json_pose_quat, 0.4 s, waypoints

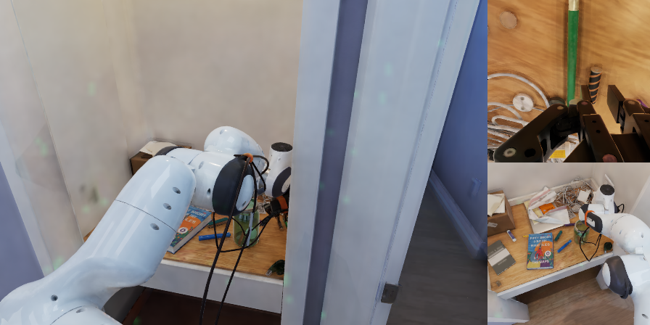R 801 99 56, 23 7 -97, -72 68 -12, 23. Camera -78 -345 761, 74 52 -43, 58 -82 0
{"arm": {"position": [0.801, 0.099, 0.056], "rotation": [0.122, -0.397, 0.910, -0.013], "gripper": 0.023}}

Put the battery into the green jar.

{"arm": {"position": [0.807, 0.104, 0.016], "rotation": [0.134, -0.373, 0.918, 0.009], "gripper": 0.024}}
